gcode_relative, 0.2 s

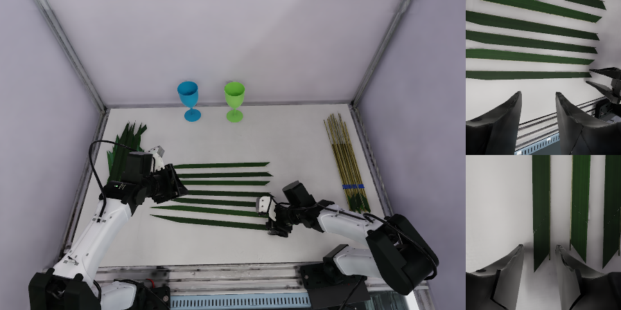R 178 -144 24, 16 67 -73, 97 -24 -1, 35. L 275 142 179, 45 -48 -76, -6 -86 51, 36. Camera -132 26 985, 54 -7 -84, -14 -99 -1

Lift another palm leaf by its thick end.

T1 G91 G1 X-1.9 Y-0.6 Z-3.3 A-0.3 B0.5 C0.0 S35.5
